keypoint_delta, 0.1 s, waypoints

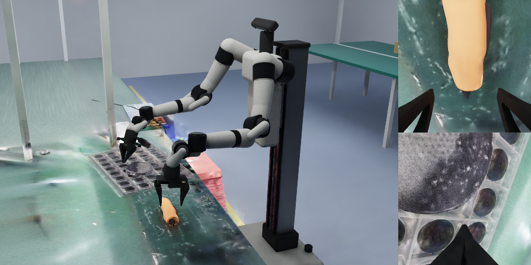R -330 781 1782, -24 82 -52, -51 -56 -65, 0. L -97 747 1343, -4 98 -19, 98 7 19, 67. Camera 826, 0 34 94, 100 0 0

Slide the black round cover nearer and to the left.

R500497496499499499499499499 L499500499505500500496500500
